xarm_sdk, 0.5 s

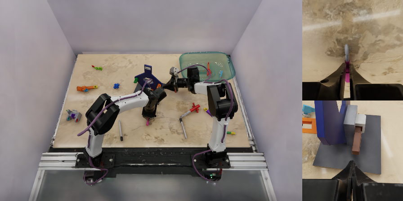R 432 -72 72, 17 95 -26, 98 -18 -3, 0. L 241 24 23, 16 -1 -99, -18 -98 -2, 7. Camera -155 12 954, 48 0 -87, 0 -100 0
right.set_servo_cartesian([431.5, -71.9, 72.2, -173.6, -75.0, 73.2])
right.set_gripper_position(0)
left.set_servo_cartesian([240.7, 23.9, 23.3, -178.6, -9.1, -10.7])
left.set_gripper_position(73)

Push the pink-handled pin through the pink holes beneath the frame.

right.set_servo_cartesian([431.4, -71.8, 72.3, -173.4, -75.0, 73.2])
left.set_servo_cartesian([244.4, 19.2, 39.2, -179.9, -10.4, -10.6])
left.set_gripper_position(0)
